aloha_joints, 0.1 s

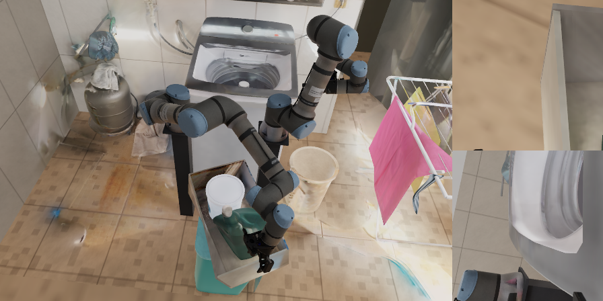R joints -137 -107 -118 -117 137 -90, 227 -398 982, 10 97 -21, 21 -23 -95, 44. L joints -224 -151 -53 -70 74 -251, -715 -185 782, -15 25 -96, 89 46 -2, 87. Camera -1357 -90 2103, 69 4 -73, 10 -99 4
[-3.911, -2.638, -0.929, -1.219, 1.285, -4.382, 1.00, -2.390, -1.875, -2.051, -2.040, 2.395, -1.568, 0.50]

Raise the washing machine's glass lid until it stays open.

[-3.911, -2.638, -0.929, -1.219, 1.285, -4.382, 1.00, -2.389, -1.896, -2.064, -2.007, 2.398, -1.568, 0.50]
